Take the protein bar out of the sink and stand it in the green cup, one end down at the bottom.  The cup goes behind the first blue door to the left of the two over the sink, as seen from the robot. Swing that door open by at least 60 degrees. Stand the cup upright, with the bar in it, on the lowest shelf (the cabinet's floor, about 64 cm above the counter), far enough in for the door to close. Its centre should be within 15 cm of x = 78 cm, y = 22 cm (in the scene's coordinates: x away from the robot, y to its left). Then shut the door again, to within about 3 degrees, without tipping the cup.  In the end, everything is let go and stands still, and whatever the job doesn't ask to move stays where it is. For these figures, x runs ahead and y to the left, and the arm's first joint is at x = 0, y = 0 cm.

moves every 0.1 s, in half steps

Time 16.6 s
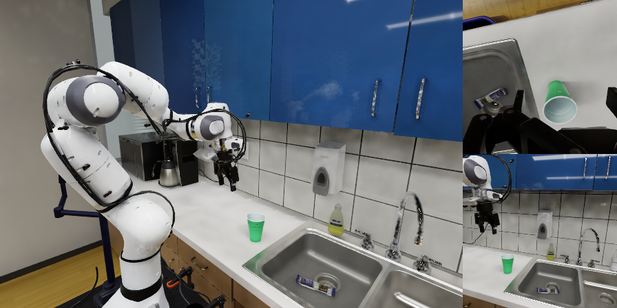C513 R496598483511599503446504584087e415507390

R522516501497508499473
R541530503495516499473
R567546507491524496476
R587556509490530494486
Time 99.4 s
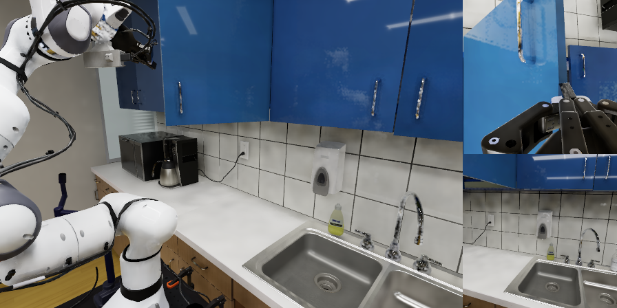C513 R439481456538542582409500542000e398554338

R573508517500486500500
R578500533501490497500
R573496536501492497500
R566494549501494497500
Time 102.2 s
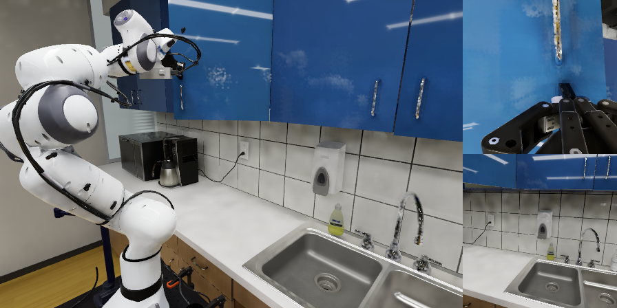C513 R446483527531543585406501534000e407516371

R526482615503506501500
R533482613
R537482613
R538482610
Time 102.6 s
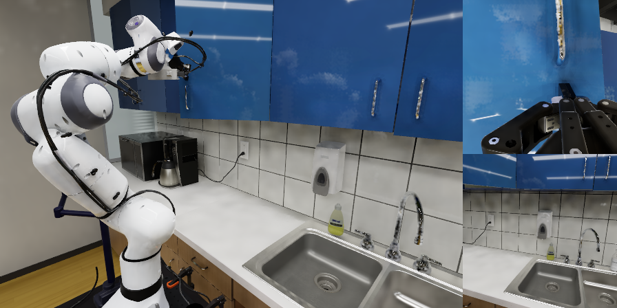C513 R450483540531544584406500534000e410510383

R543482612
R548484611
R548484609
R553484608
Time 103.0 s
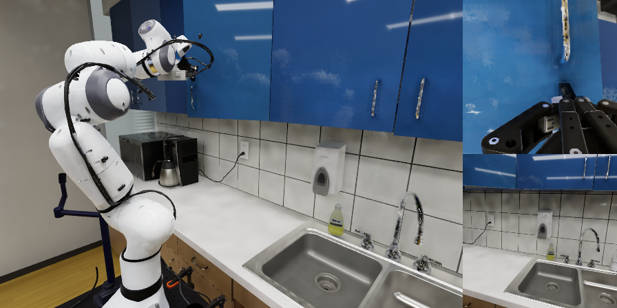C513 R456483553532544584406501535000e415507394

R556482606
R546482589
R546482582
R541484573504504500500
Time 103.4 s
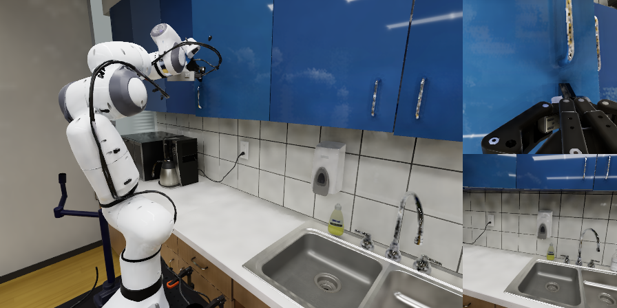C513 R463483564532544584406501535000e421505404

R531484560504504500500
R527484554
R524486548
R523486542
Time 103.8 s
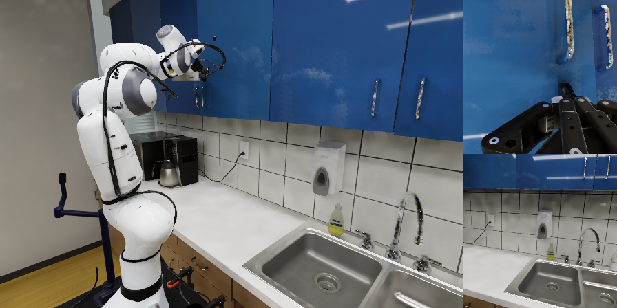C513 R466483569532544584407501536000e425504410

R523488538
R518490534
R517490532
R516492530
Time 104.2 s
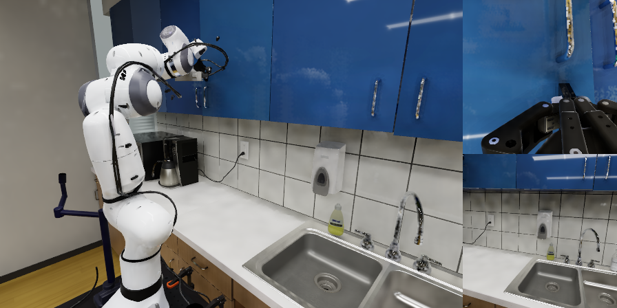C513 R468482572532543584406501535000e427504413

R516492530
R517492529
R515494526
R511494522
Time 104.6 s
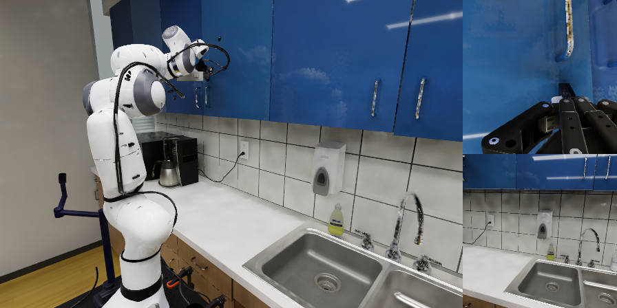C513 R470482574532543584406501535000e429504414

R507494516
R505494516
R504494514
R505494513
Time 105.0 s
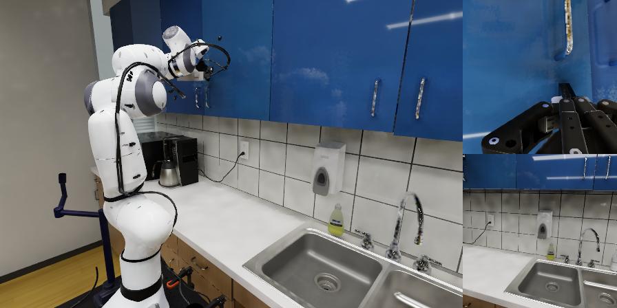C513 R470482575533543584407501536000e430504415

R504496511
R505498509
R503498505
hold
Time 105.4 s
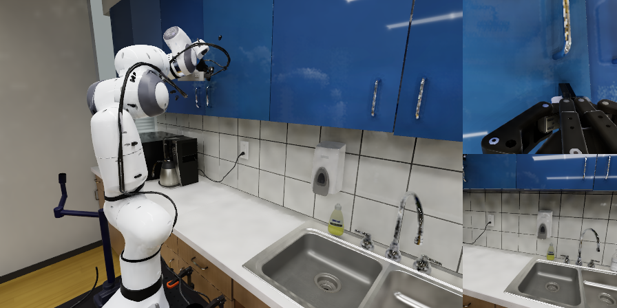C513 R471481576533542584407500537000e430505417

hold
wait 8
R491492477
R484482458
R476472435500500500540
